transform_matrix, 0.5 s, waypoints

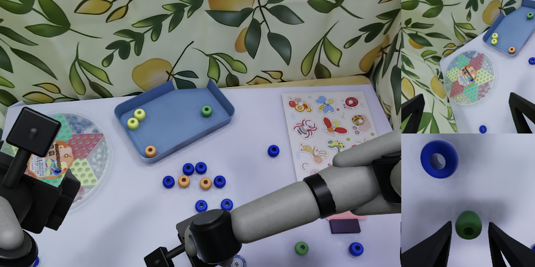R 224 17 23, 0 0 -100, 94 33 0, 39. L 282 239 368, 80 -2 -59, -34 -83 -43, 89. Camera 12 48 827, 53 -7 -85, -13 -99 0
right matrix: -0.331 0.944 0.002 0.224 0.944 0.331 -0.001 0.017 -0.002 0.001 -1.000 0.023; gripper: 0.039
left matrix: 0.484 -0.345 0.804 0.282 -0.553 -0.833 -0.025 0.239 0.678 -0.433 -0.594 0.368; gripper: 0.089

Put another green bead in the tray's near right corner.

right matrix: -0.332 0.943 -0.003 0.221 0.943 0.332 -0.001 0.018 0.000 -0.004 -1.000 0.018; gripper: 0.019
